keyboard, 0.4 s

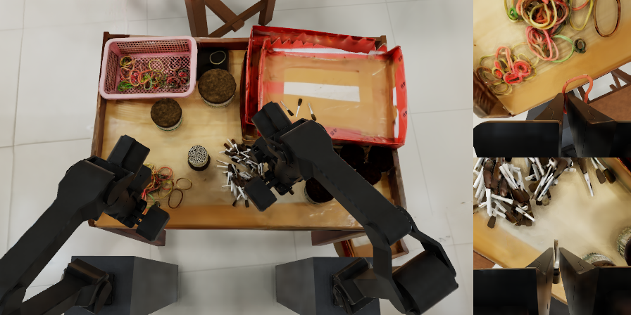R 115 810 198, 0 100 0, 79 0 62, 4. L -213 814 131, -1 100 -1, 87 0 -49, 2. Camera 882, 1 95 30, 100 -2 0

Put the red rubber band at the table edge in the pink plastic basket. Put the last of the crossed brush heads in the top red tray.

R> d7 r34 w15 i1 e2 x2 L> a4 r9 w56 i1 q2 l1 x2
